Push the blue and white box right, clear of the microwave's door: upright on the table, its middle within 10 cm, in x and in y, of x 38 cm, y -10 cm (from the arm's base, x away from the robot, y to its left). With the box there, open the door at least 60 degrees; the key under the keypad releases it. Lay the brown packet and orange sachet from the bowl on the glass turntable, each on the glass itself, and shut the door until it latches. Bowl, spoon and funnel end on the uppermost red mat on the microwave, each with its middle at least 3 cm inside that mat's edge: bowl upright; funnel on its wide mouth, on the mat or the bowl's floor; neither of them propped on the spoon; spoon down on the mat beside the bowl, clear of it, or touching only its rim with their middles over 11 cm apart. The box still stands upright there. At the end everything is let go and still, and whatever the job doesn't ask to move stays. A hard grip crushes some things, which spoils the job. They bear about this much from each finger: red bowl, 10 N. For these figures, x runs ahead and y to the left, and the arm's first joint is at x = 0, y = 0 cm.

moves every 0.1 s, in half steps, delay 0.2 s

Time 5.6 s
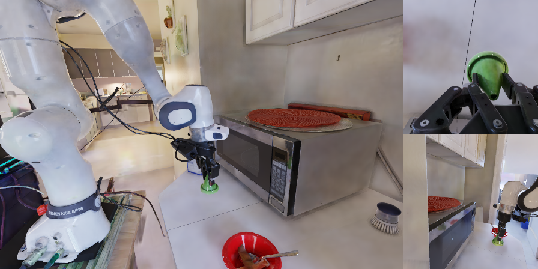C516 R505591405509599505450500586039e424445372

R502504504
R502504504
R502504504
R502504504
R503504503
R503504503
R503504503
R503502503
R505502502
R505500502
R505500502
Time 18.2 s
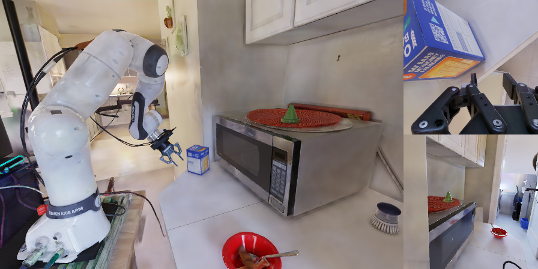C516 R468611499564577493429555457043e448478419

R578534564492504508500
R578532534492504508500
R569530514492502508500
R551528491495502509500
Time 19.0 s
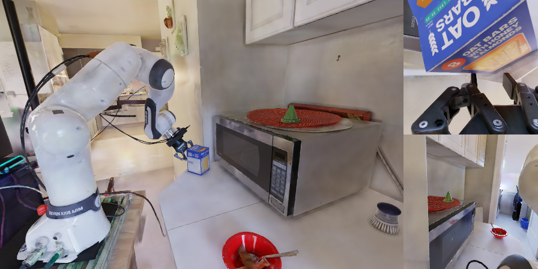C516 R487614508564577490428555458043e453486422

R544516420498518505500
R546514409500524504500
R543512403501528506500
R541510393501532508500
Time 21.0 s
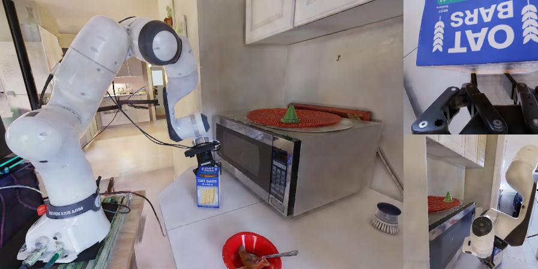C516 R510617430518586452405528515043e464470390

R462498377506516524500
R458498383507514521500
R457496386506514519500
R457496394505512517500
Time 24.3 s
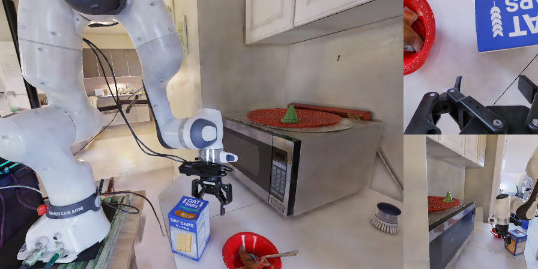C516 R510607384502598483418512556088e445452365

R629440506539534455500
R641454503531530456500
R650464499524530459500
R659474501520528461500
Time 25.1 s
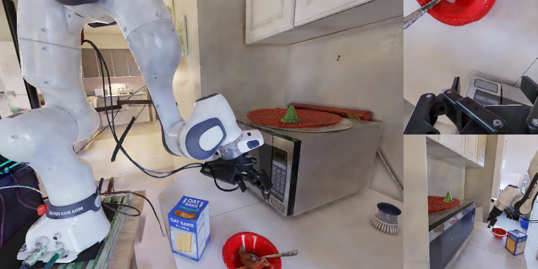C516 R548589379547588507447522582088e448454365

R584608514504510489500
R563616514502508495500
R547586513
R537554510
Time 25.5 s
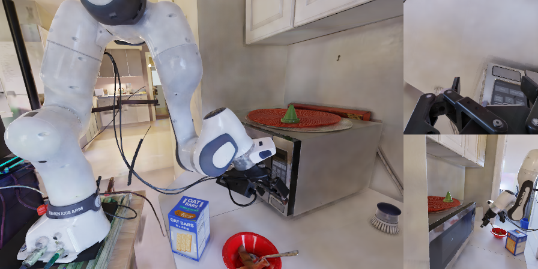C516 R559598379554584508453523585088e460463373

R533528510
R528514510
R524510511
R521512513
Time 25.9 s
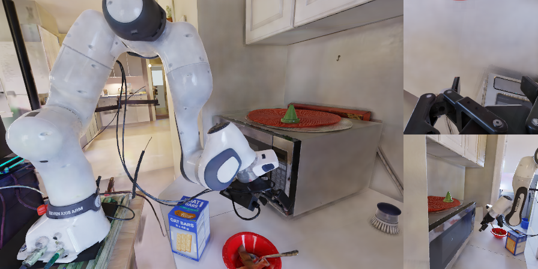C516 R561604379555583508453523585088e467468376

R516516513
R510516509
R505512502
R503506497
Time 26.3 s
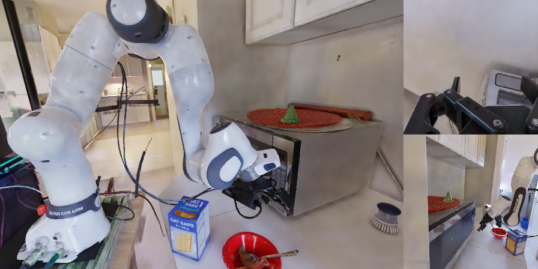C516 R563605381556583507455523586088e467470378

R499500494
R498496496
R497496499
R496496502
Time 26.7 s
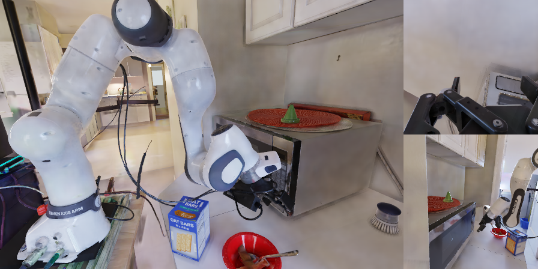C516 R564606380556583506455523586088e468471379

R496496502
R496496502
R496496502
R496496502
R496496502
R509510505
R519524509
R532540514
R544554516
R547554513
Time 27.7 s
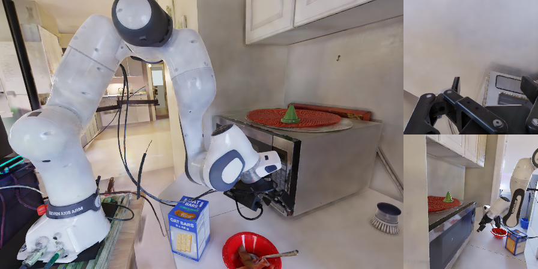C516 R565606382556583507455523586088e469472379

R546546511
R542534506
R537524506
R535518505
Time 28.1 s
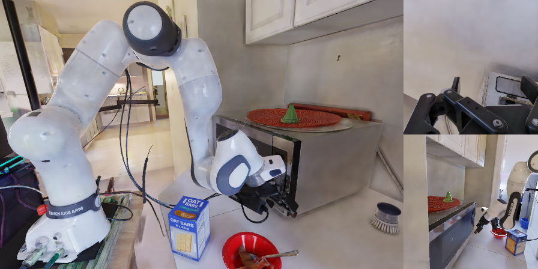C516 R570611384556583507455523586088e473476380

R530516504
R523516503
R520514502
R520514500
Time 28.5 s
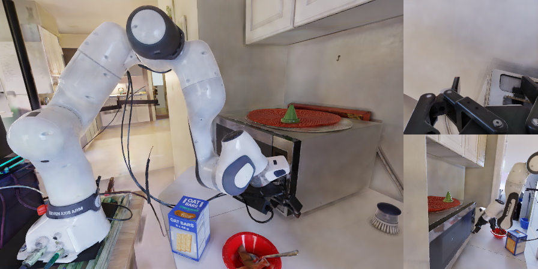C516 R572611385556583507455523586088e474478380

R518514501
R518514501
R518514501
R516512502
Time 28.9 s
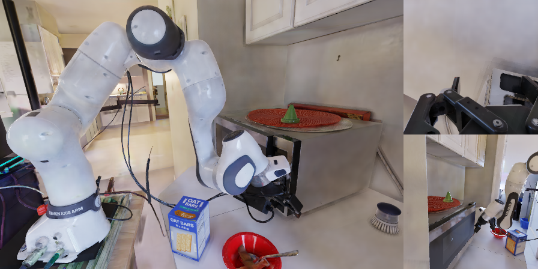C516 R573612385556583507455523586088e474478380

R513510501
R510504502
R511500504
R509496505
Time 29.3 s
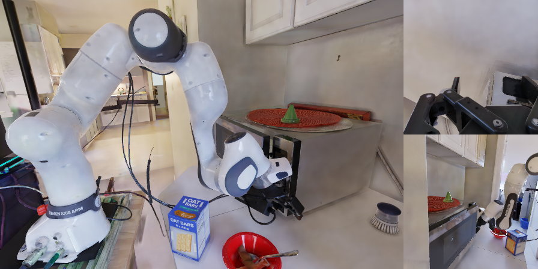C516 R573614384555583506455523586088e475479379

R509494505
R509494505
R509494505
R509494505
R509494505
R509494505
R509494505
R485490496
R459484485
R430456480503506507460
R400428475504512515460
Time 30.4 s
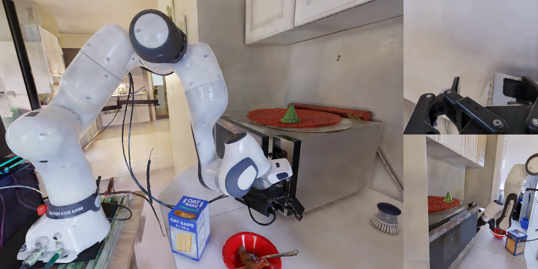C516 R573614384555583506455523586088e474478379

R382388479507520527460
R374368485511522535460
R383380487507516532460
R383386481504514529460
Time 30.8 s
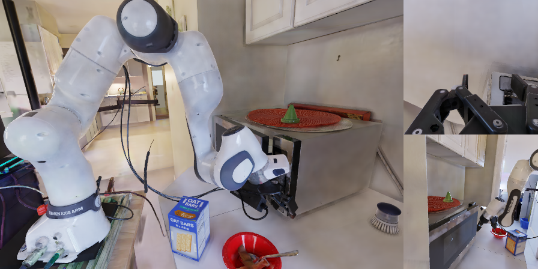C516 R567605383548588506462515591056e467470373

R387420481500510526460
R378420489503512532463
R393448494500506526472
R392426503499504529481
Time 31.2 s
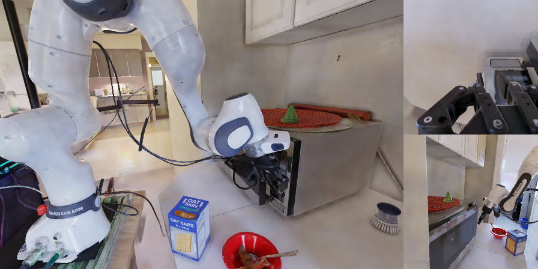C516 R559589382538592506470506595018e452456361

R389406506496504532491
R395384519494498531500
R406366530488494529500
R423360538487488525500
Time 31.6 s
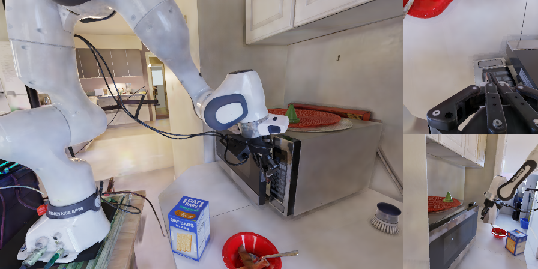C516 R551575386525596509475498597000e439450363

R434364544488484523500
R447370549490482522500
R456376554492482521500
R489404566492484521500
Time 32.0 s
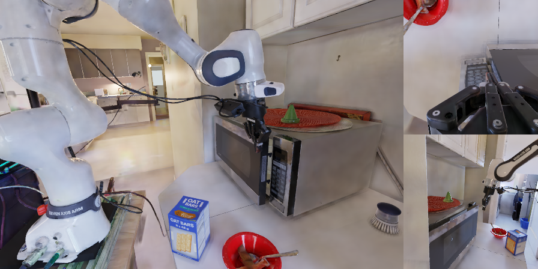C516 R545552394515599505470500596000e426446371

R518430577493486520500
R555480577493492520500
R584524573493496520500
R590554562496498517500
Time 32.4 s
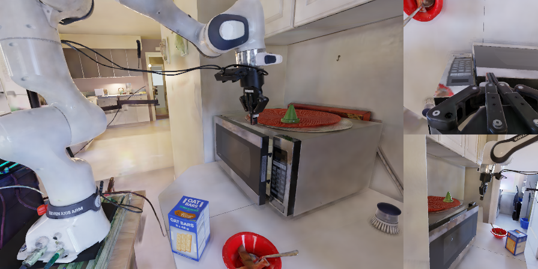C516 R546534407508600502464501593000e429447371

R588566552498498516500
R557556532497498514500
R528540514496498511500
R505524502492498508500
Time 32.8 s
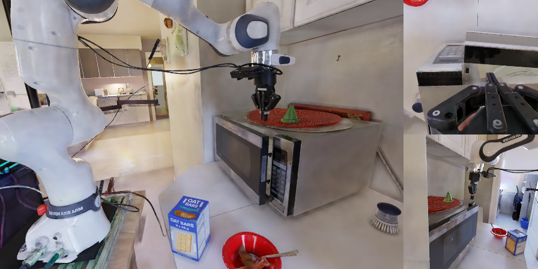C516 R560539416503600503463498593000e446453367

R491514495491498504500
R484512494488498503500
R482514493488498503500
R483516492490498502500
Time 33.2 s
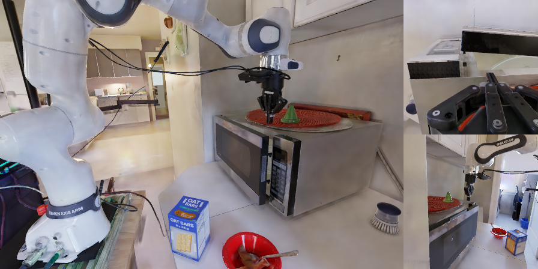C516 R562540417501600504464497593000e453456366

R488512492494498502500
R492510491
R494506492
R495504493
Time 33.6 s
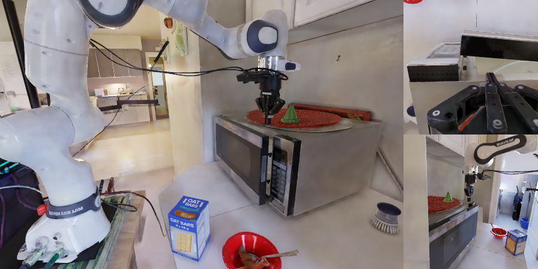C516 R561541417500600500463499593000e453456366

R497502497
hold
hold
hold
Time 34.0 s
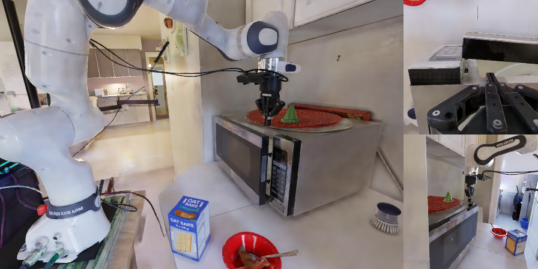C516 R560542416499600500463500593000e453456366

hold
hold
hold
hold
hold
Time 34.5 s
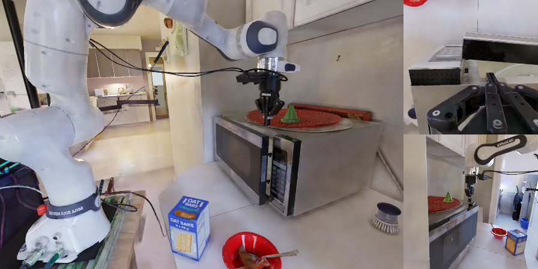C516 R560542416499600499463500593000e452456367

hold
hold
hold
hold
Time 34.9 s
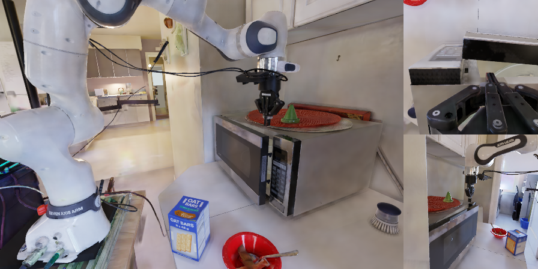C516 R560542416499600500463500593000e452456367

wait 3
R499514503
R499528503
R498544501
R498554501
R500554500
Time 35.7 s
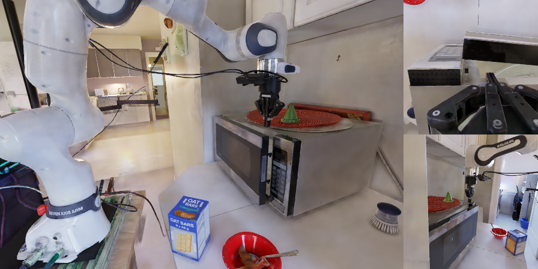C516 R560544416500600500462500593000e452456366

R504552498
R506538499
R509524501
R495512498
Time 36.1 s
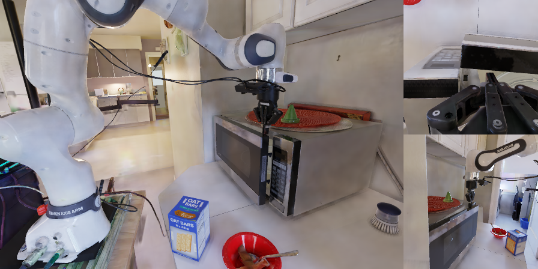C516 R559551416499600501462499593000e453456366

R480506493
R459504491
R443500490499500498500
R398496491500496500500
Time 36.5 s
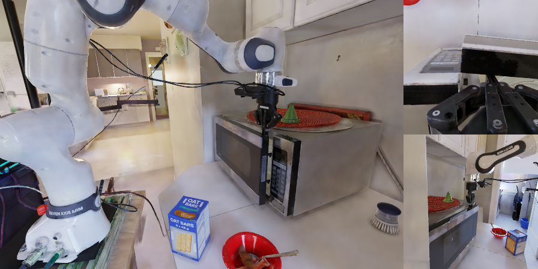C516 R558553415500600500462500593000e451455366

R362494492500492500500
R330492495497488499500
R314492497497488497500
R307490507496488495500
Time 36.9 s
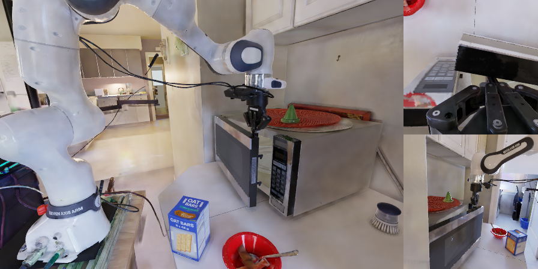C516 R544554415498600502458497591000e438450369

R308490513496490495500
R319490525495490493500
R333488537497488493500
R349486548497488493500
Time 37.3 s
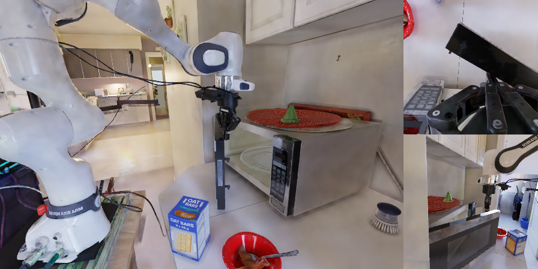C516 R516554418497600501453497588000e414445377

R361486556499488494500
R376486560500488496500
R384486565501490497500
R394486567502490499500
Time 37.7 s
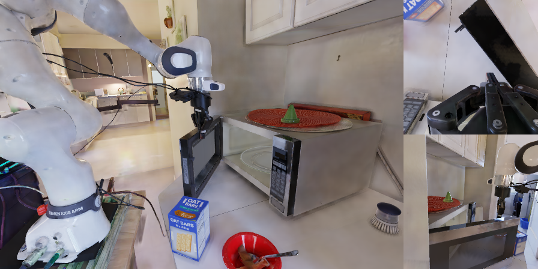C516 R496554426500600499448501585000e393447381

R403486572501492502500
R410488574502494504500
R417488575502496504500
R425490574502496504500
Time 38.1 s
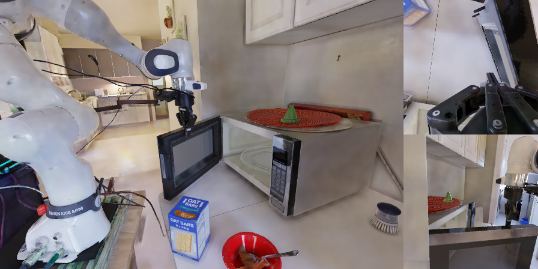C516 R483554434502600499442502582000e382450380

R431490571
R437490566502496504500
R444490563501498506500
R450488561502498506500
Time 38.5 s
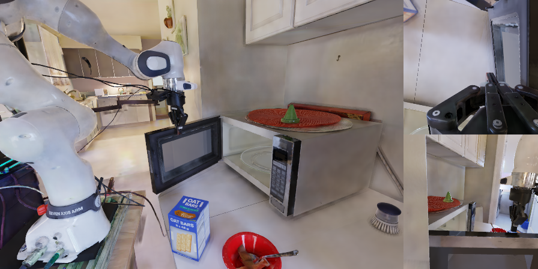C516 R474554442502600499440502580000e378451379

R453486562502498506500
R462484553502500506500
R470484546502500506500
R475484537502502506500
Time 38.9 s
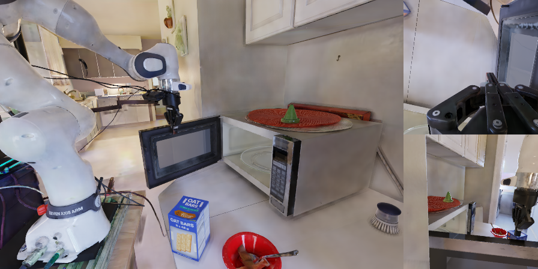C516 R470555446503600499438503579000e377451378

R477484534503502507500
R479484531503502507500
R479486531503502507500
R481488528501500506500
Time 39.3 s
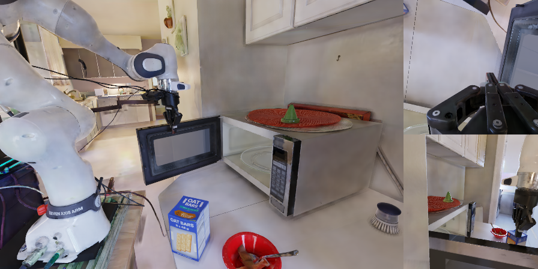C516 R470554447503600499438502579000e376451378

R485492522
R492498512
R497502503
R502504499
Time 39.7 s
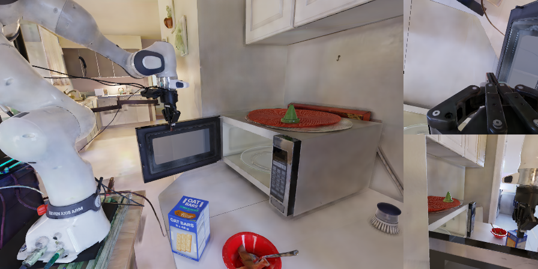C516 R467552451501600500438501579000e377451378

R503502497
R505500496
R505498496
R505498496
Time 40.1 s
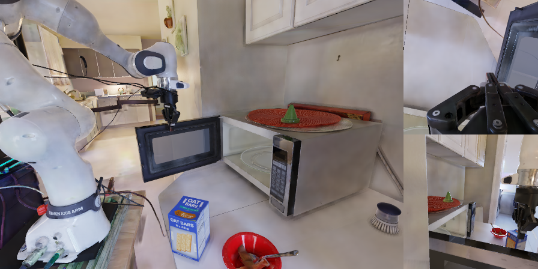C516 R467553451499600500438500579000e378451378

R505498496
R505498496
R505498496
R505498496
R503498497
R503498497
R503498497
R523496473501498497538
R544494451501496497538
R565506409504478498535
R577522375506460499526
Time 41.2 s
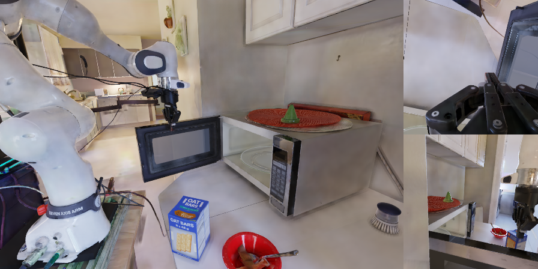C516 R469552449500600500439500579012e378450378

R581540354510446498517
R580550348512440497508
R576556348512436497500
R574558353512436497500
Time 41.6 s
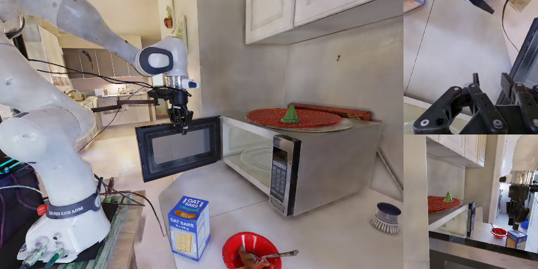C516 R482554430500600505424497565038e381449375

R573562355512438497500
R574566359512440497500
R575572361509444496500
R575576361509446496500
